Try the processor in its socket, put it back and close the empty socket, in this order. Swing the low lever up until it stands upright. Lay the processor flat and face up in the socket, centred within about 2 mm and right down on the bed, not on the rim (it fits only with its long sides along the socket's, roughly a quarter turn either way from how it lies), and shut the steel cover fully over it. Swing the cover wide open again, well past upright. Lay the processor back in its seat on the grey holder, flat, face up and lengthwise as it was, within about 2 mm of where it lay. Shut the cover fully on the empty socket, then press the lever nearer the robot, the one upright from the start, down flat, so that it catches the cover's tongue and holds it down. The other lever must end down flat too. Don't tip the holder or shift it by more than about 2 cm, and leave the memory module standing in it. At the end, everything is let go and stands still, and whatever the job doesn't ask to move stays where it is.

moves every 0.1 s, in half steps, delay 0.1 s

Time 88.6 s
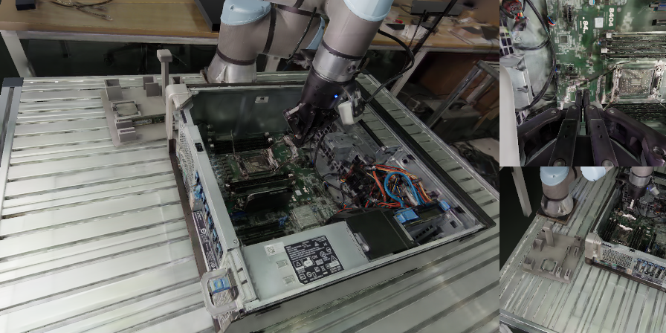C546 R549604367500600500594500535000

R455480484
R453478482
R457480481
R459486482
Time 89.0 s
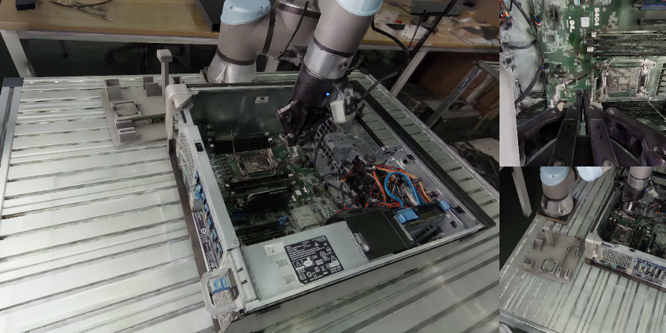C546 R545602365500600500594500535000

R457490481
R459494482
R457498484
R457502484
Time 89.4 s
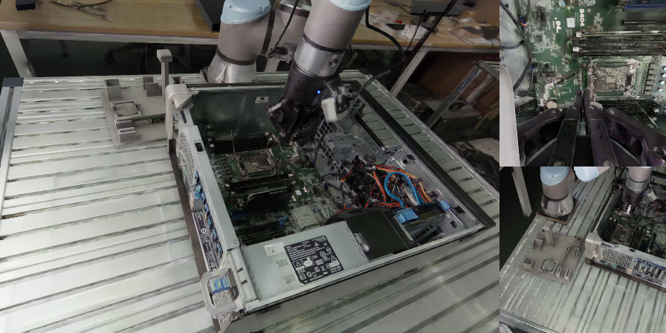C546 R539601363500600500594500535000

R460504484
R460510484
R462516485
R463518486
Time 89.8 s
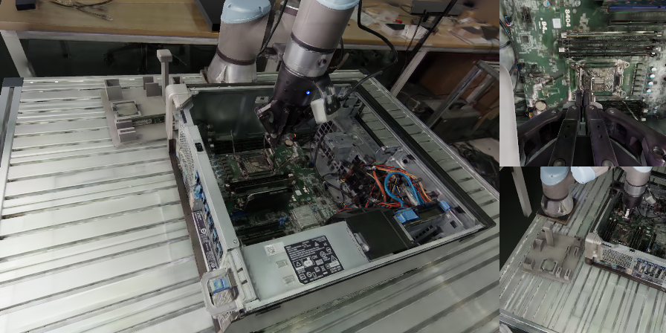C546 R535602361500600500594500535000

R464522488
R464526488
R469526489
R472532489
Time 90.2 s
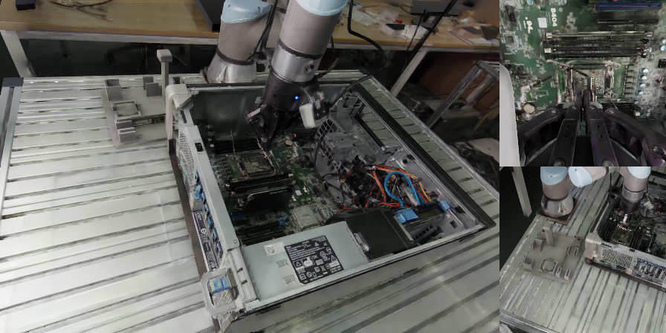C546 R530605360500600500594500535000

R473534490
R479532490
R476532490
R473530490
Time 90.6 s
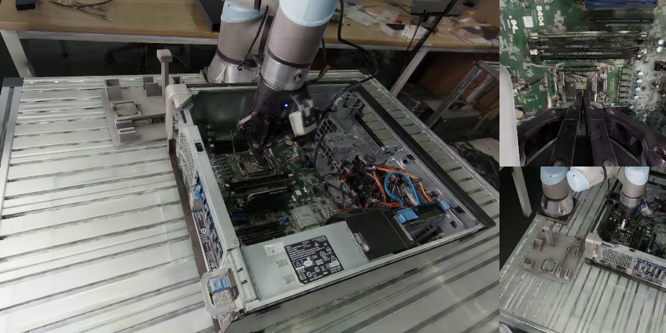C546 R527608359500600500594500535000

R476526490
R477528492
R482530493
R486528495
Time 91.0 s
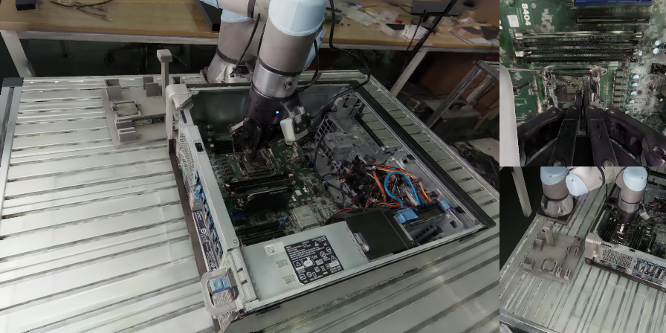C546 R524612358500600500594500535000

R491526497
R496520499
R499516499
R499510499
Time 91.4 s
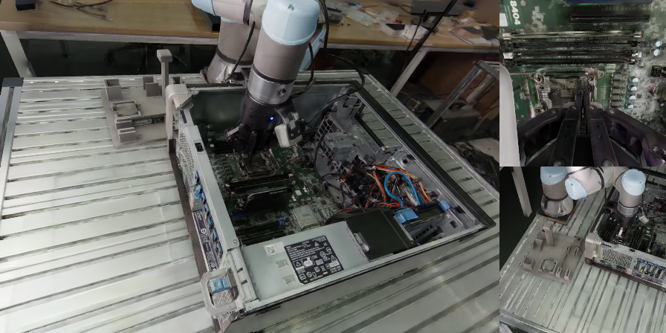C546 R523615357500600500594500535000

R500506500
hold
hold
R497492500
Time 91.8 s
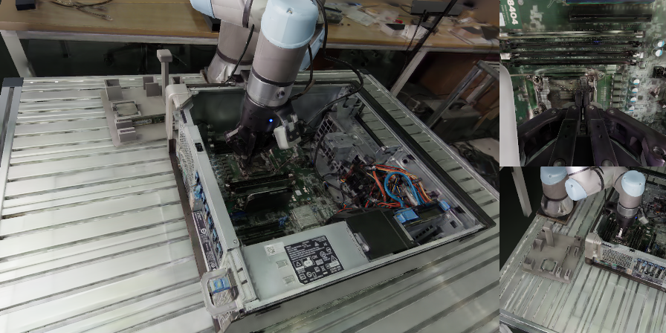C546 R523616357500600500594500535000

R493484499
R469458498502500516500
R445432494500500531500
R424410493501500548500
R411396491501500557500
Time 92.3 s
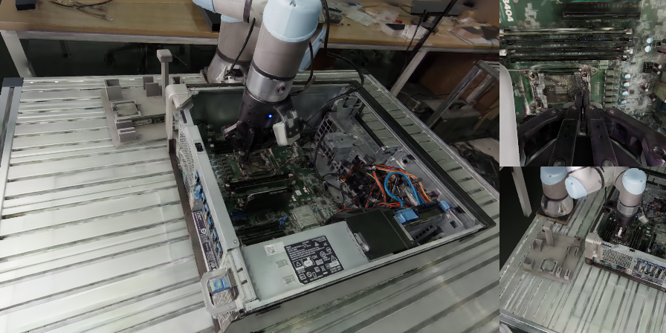C546 R519612357495600501594505535000

R429416492499500547500
R450438494499500533500
R472462495499500518500
R486480497499500510500
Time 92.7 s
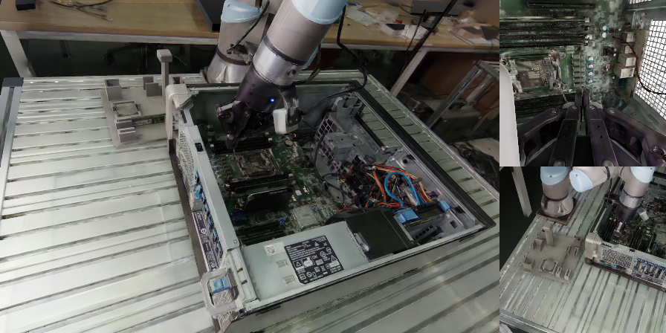C546 R511602356475597501591523535000

R494488497
R499494499
R499496499
hold
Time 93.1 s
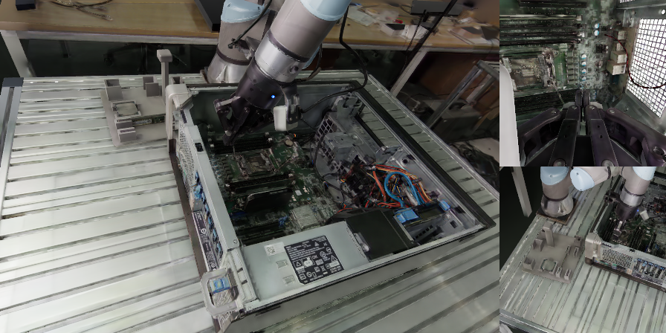C546 R509600356472596501590526535000

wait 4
R496504510
R489506520
R483508531
R478508537
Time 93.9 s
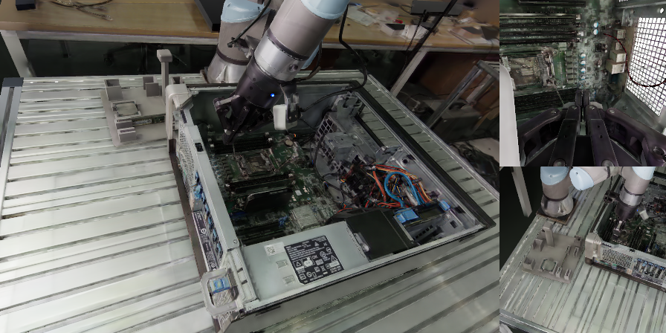C546 R509600357472596500590526535000

R479508536
R495506531
R512504528
R523502522
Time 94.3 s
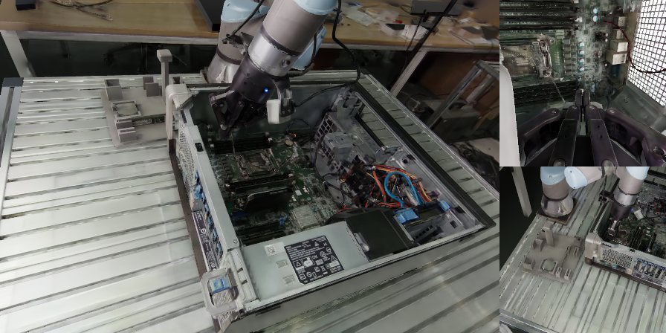C546 R507601361472596500590526535000

R533500521501500496500
R538498521501500493500
R543500519501500490500
R546502519503500489500
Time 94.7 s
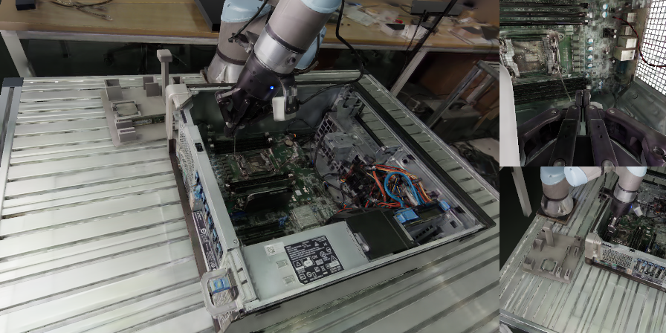C546 R510601363474596500590525535000

R544504518503500489500
R543508516503500489500
R543512516501500487500
R540514514501500487500
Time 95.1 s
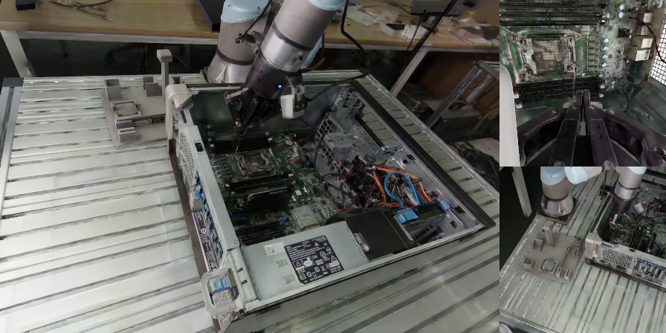C546 R516601365479598501592519535000

R540520514501500487500
R540524514501500487500
R538524512501500487500
R535530509501500487500
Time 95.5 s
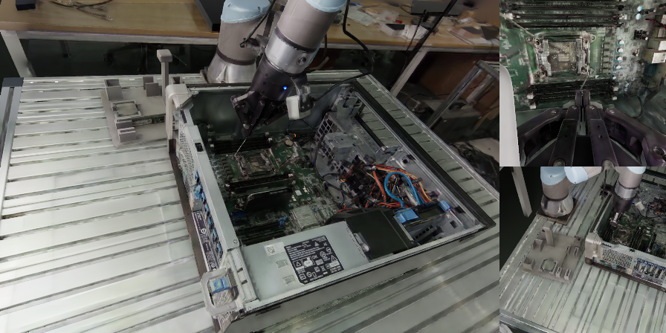C546 R520603367483599501592515535000

R534534508501500487500
R531534508501500487500
R528538505501500487500
R526540505501500487500
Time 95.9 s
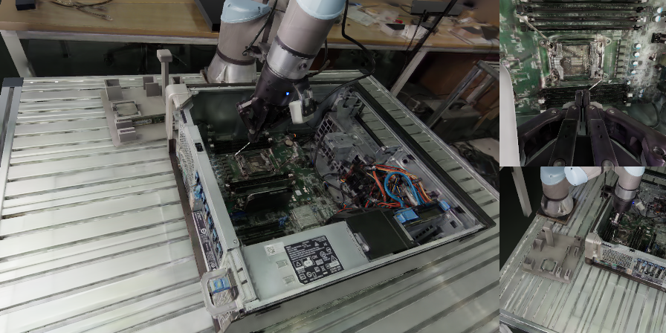C546 R525607368489599502593509535000

R521534504503500489500
R517534503501500490500
R513534501503500491500
R517532508501500490500
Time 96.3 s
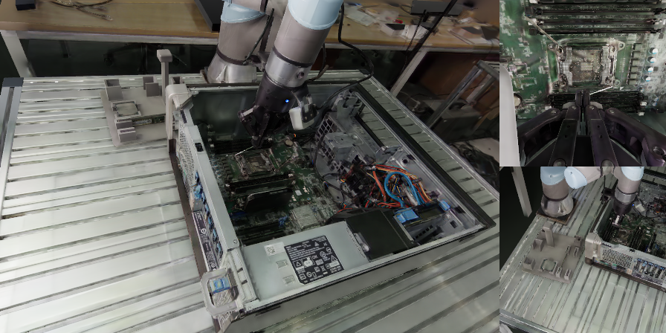C546 R527611368494600502594505535000

R523528514501500490500
R521522515503500491500
R521518518501500493500
R520514520
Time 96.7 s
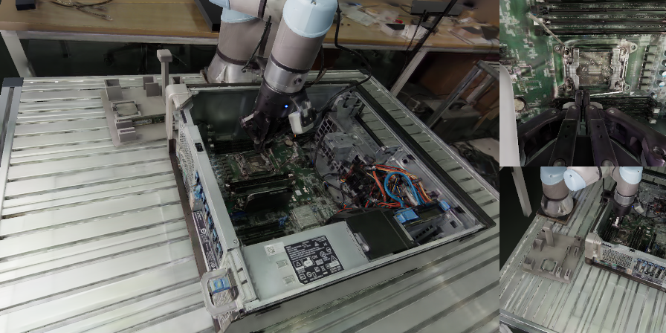C546 R529614369498600503594501535000

R516512518
R513510515
R507506510
R504504507
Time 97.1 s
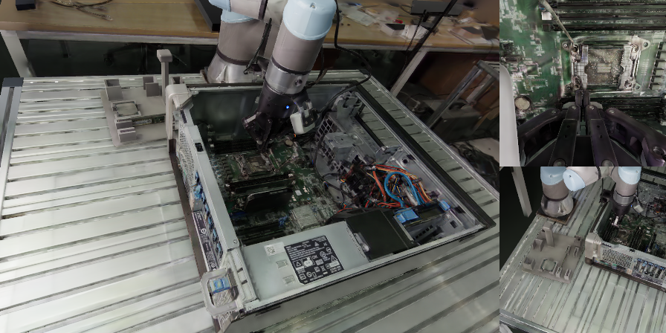C546 R531615371499600503594500535000

R503504503
R503502503
R504494501497500500500
R506486500493500499500
R532454484493500499500
R558424470
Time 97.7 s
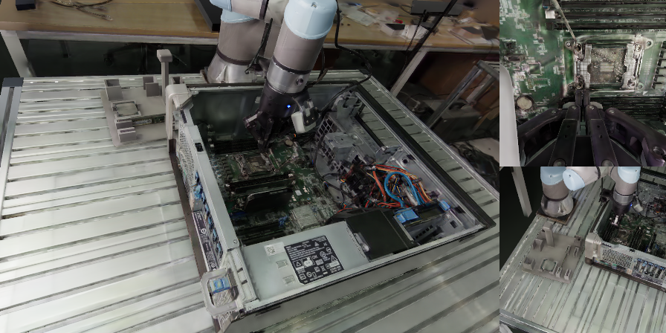C546 R532615371499600502594500535000

R581398454
R597380444
R577402455
R555430470
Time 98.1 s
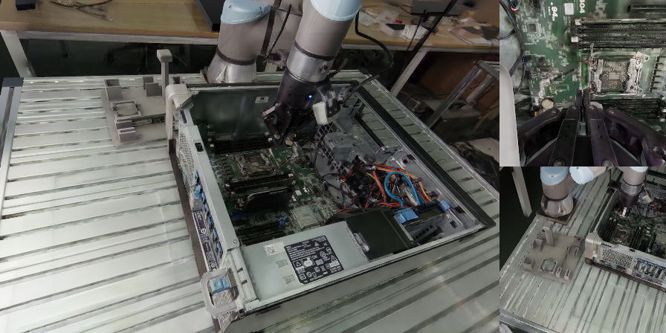C546 R540605366500600500594500535000

R532460484
R517480491
R507490496
R503496497
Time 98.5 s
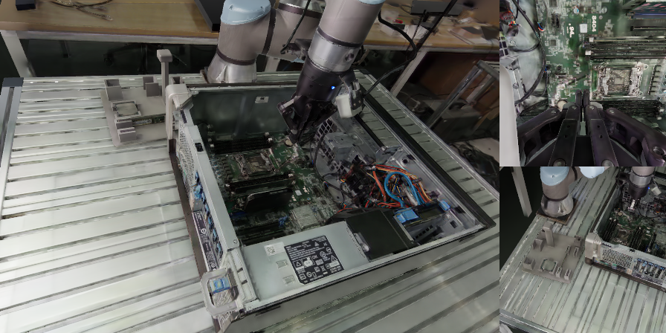C546 R545598364500600500594500535000

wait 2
R496504501
R497504503
R497504503
R497504503
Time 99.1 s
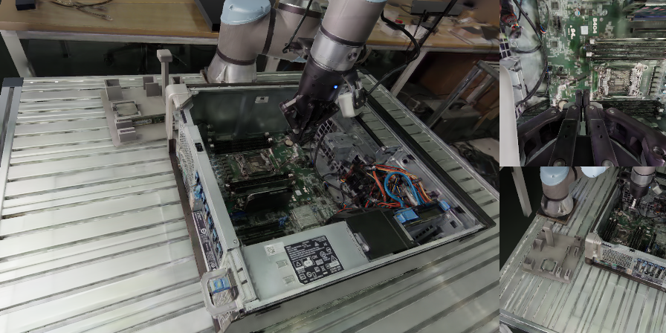C546 R546597363500600500594500535000

hold
hold
hold
hold
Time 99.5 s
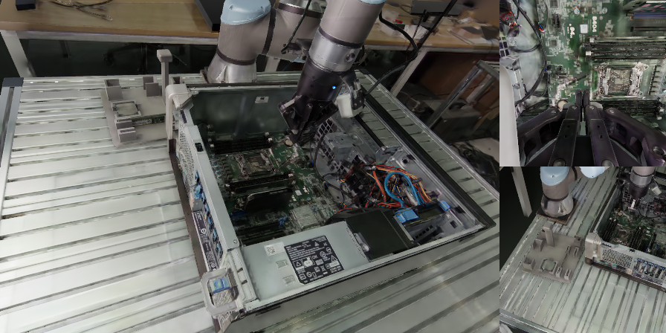C546 R546598364500600500594500535000

hold
R504498487
R507498476
R508500463
R509500456
R511502452
R512502450
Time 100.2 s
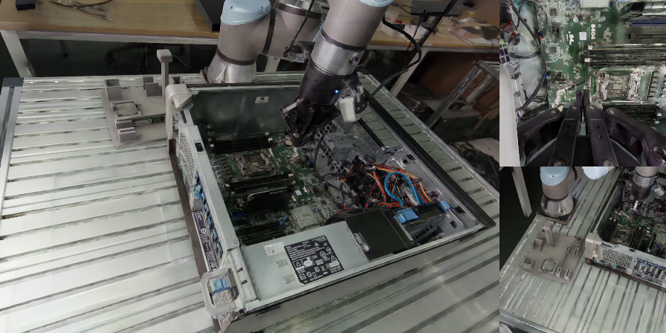C546 R546598360500600500594500535000

R509502462
R509504465
R507508467
R495506470
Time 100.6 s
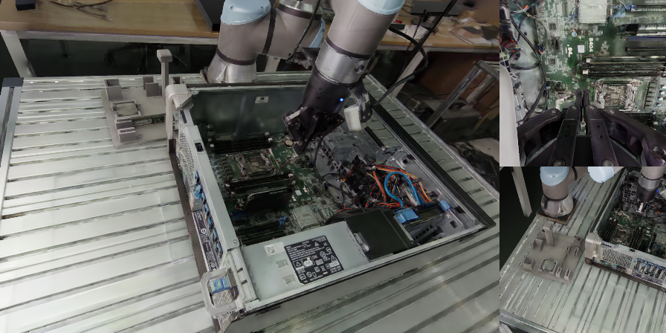C546 R547598355500600500594500535000

R481502473
R479500479
R470500482
R466500483
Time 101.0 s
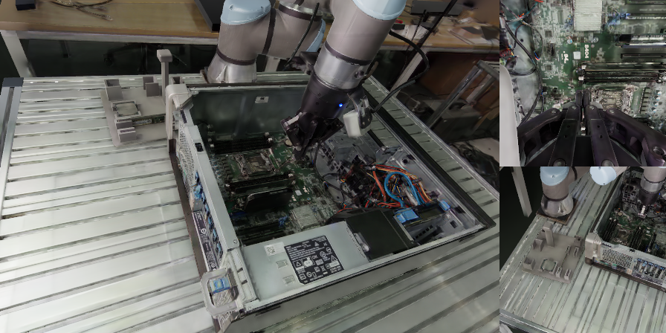C546 R546599352500600500594500535000

R464502485
R462504485
R460508484
R457510484
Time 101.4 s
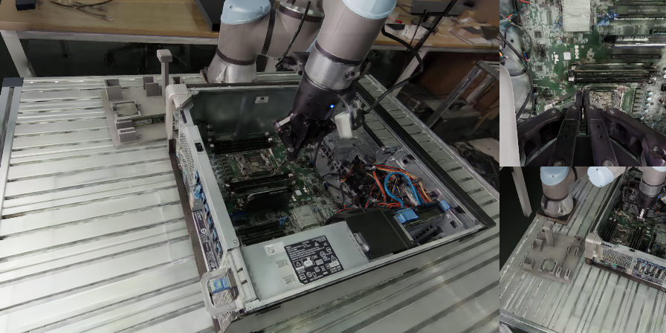C546 R542599350500600500594500535000

R464510488
R465514491
R465518491
R463522492
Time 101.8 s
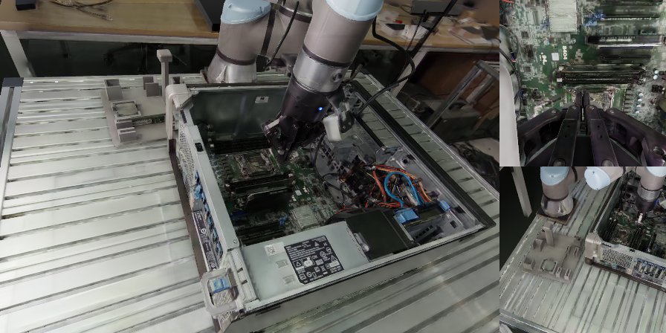C546 R537600348500600500594500535000

R467520493
R469524495
R469528495
R469532495
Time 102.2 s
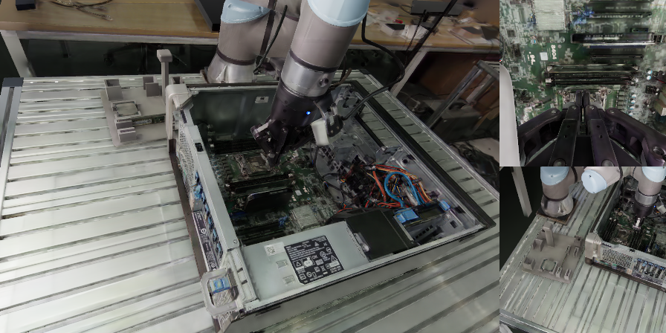C546 R533603347500600500594500535000

R473528496
R475532498
R476534499
R477538500
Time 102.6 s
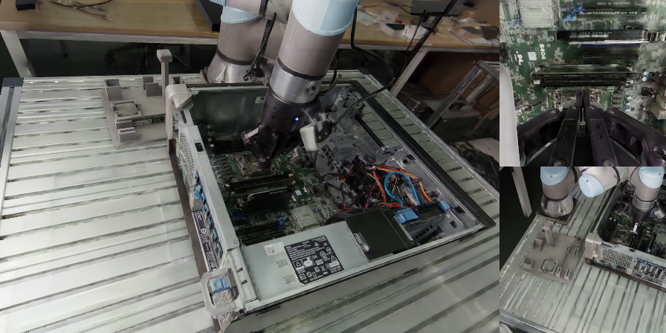C546 R530606347500600500594500535000

R480534500
R483536503
R484538504
R487534504
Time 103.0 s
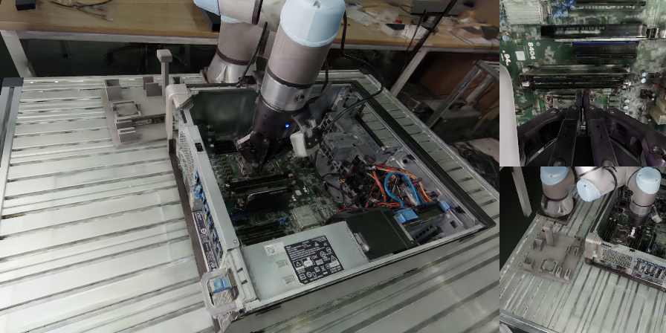C546 R527610347500600500594500535000

R484534502
R482534499
R484528496
R487522496
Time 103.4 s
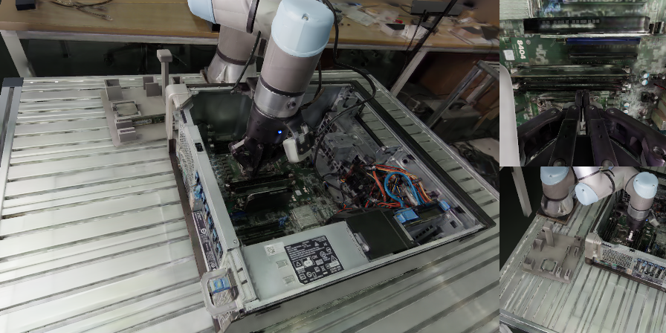C546 R525614347500600500594500535000

R489518494
R491512497
R494508497
R497504500
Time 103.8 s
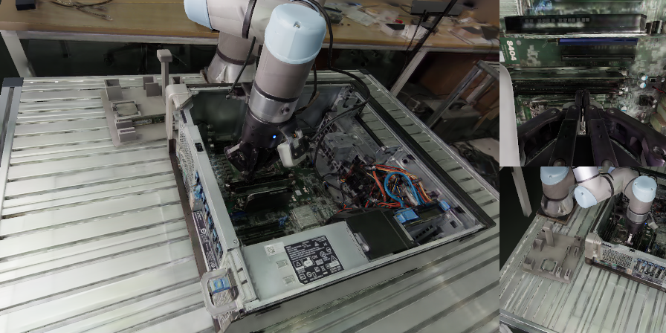C546 R523616347500600500594500535000

hold
R501494501
R503486503
R520448508
R537412514
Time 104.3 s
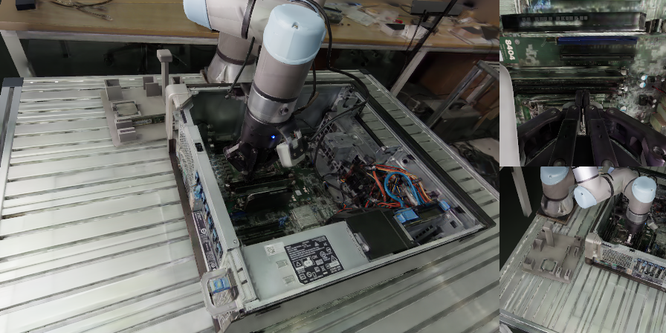C546 R523616347500600500594500535000

R535420509
R528438508
R517462505
R509480503
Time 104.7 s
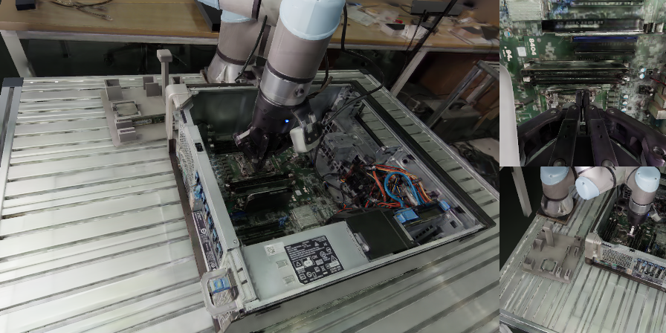C546 R527607348500600500594500535000

R506490500
R503494500
hold
hold
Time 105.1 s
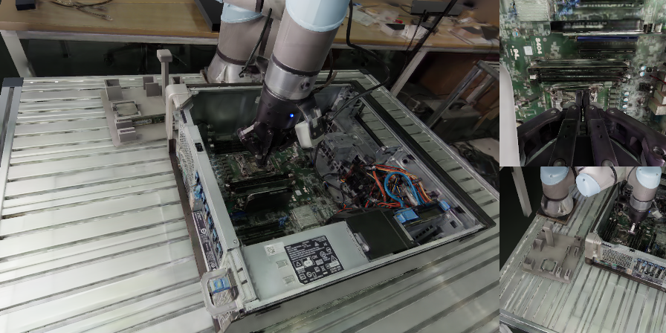C546 R528605348500600500594500535000

hold
R499504499
R499504499
hold
hold
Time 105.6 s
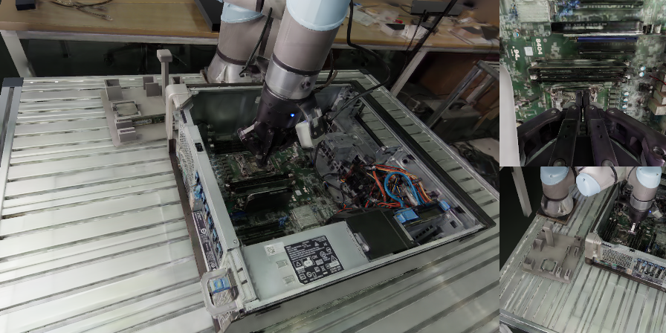C546 R528605348500600500594500535000

hold
hold
hold
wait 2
R520462508500500500540
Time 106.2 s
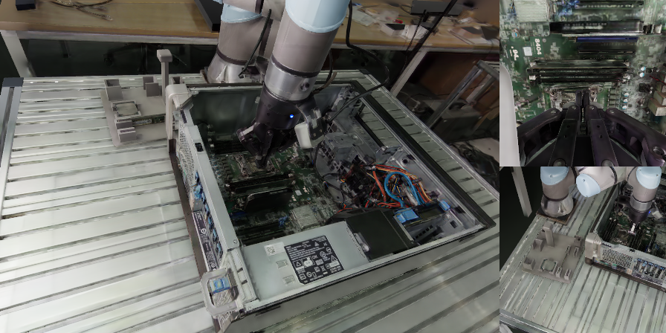C546 R528605348500600500594500535000

R537426514500500500540
R557392519500500500540
R568368522500500500540
R574356525500500500540
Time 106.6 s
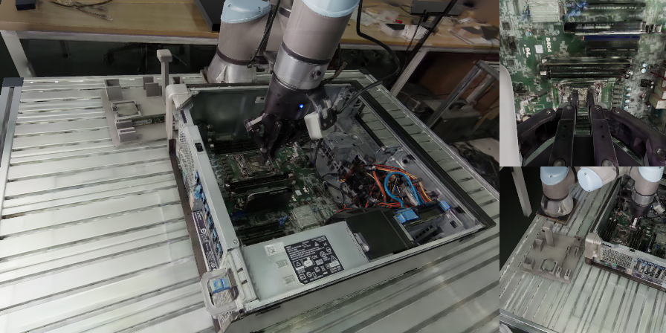C546 R531598350500600500594500535017

R575350526500500500540
R577348527500500500540
R578346529500500500540
R560382522500500500537
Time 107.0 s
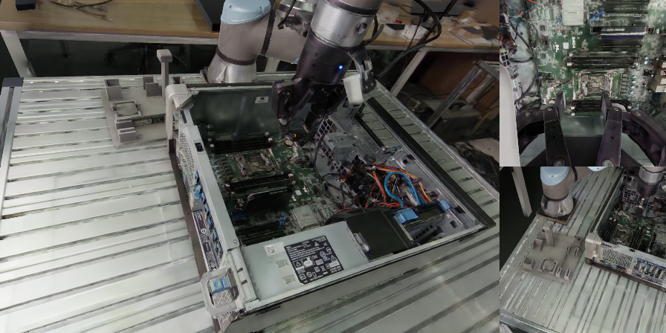C546 R541579353500600501594500535058

R541418515497500500525
R524452510497500500512
R511476506
R506488503
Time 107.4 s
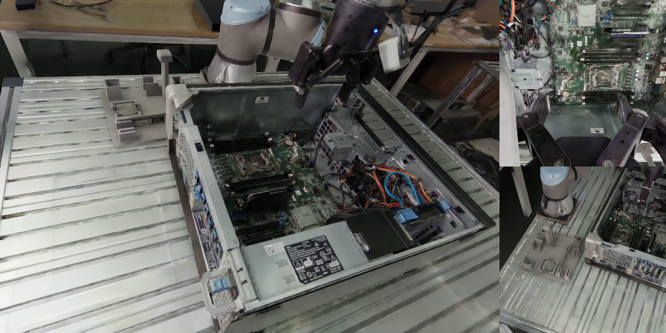C546 R546570355500600500594500535083

R503492500
R501496499
hold
hold
